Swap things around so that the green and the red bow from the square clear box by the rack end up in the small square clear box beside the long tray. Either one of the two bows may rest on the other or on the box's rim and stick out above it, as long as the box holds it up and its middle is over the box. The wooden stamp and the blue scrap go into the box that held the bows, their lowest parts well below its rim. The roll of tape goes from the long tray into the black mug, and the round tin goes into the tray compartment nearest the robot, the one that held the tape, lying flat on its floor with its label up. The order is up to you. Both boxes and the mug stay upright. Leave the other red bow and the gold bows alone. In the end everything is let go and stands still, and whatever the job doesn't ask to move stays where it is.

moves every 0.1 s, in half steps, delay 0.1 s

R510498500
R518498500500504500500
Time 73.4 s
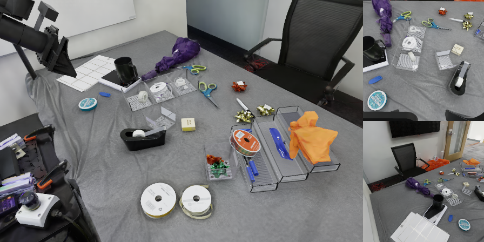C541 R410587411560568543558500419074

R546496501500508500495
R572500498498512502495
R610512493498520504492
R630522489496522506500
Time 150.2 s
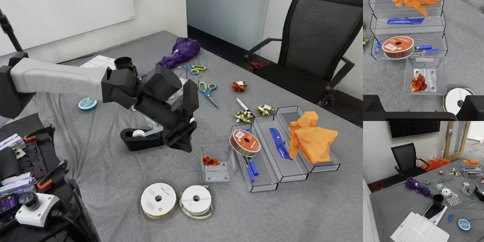C541 R500623362572570501500501400040

R592514496499502470500
R596530494499504468500
R574534496501504476500
R562540495500504480500
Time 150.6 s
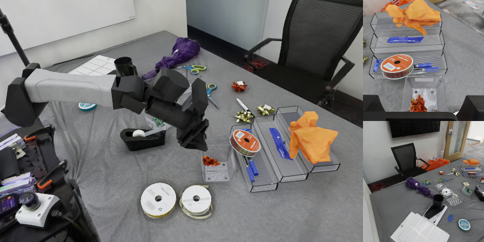C541 R512624362581559500499501400040

R556538495500504480500
R544540495500502486500
R526550495500502494500
R510550496
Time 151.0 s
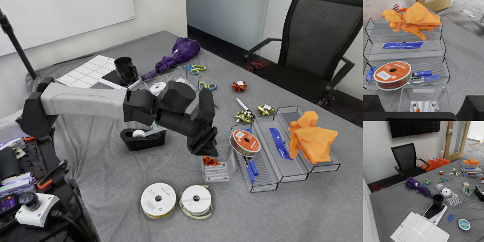C541 R518630362585553499498501400040

R504546496500502504500
R504536496
R502530496
R488540496500502510500
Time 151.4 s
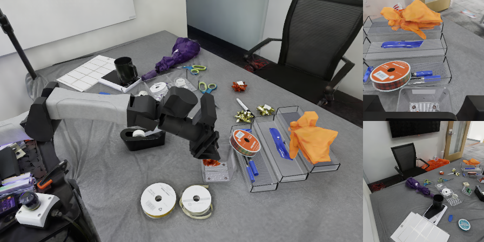C541 R520633362586552499498501400040

R478548495500502516500
R474556495500502520500
R478544495500502518500
R478540495500502516500
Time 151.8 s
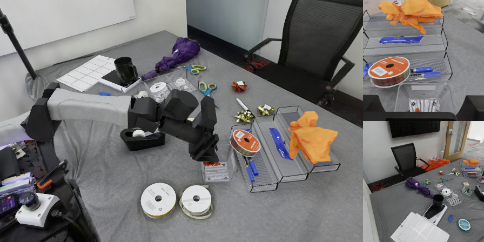C541 R518636362584555499498501400040

R478540497500502516500
R474546497500502518500
R470550497500502520500
R468552497499500522500
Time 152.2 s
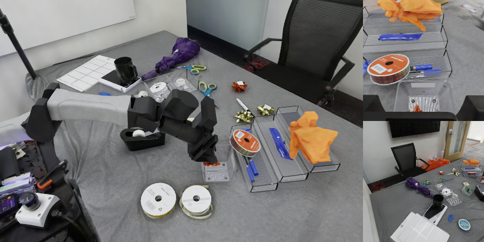C541 R518636361583556499498501400040

R470550497500500520500
R474540497500500518495
R480536498500500514495
R482534498500500512493
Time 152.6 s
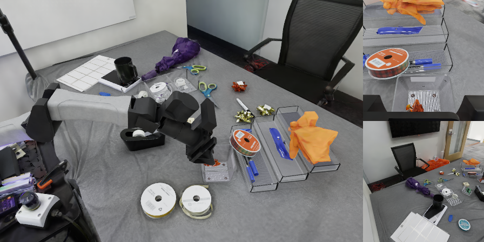C541 R516639361580560499498500400035

R484530498500500510493
R486530498500500510493
R488524498500500508493
R490518498500500508493
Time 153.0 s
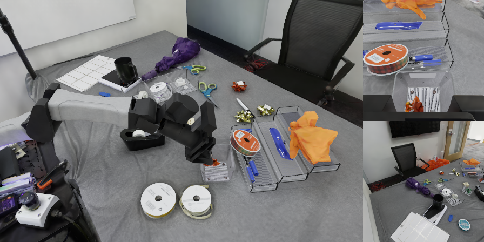C541 R515640361579562498498500400023

R490516498500500506493
R492514498500500506495
R496514498500500504493
R496512498500500504495
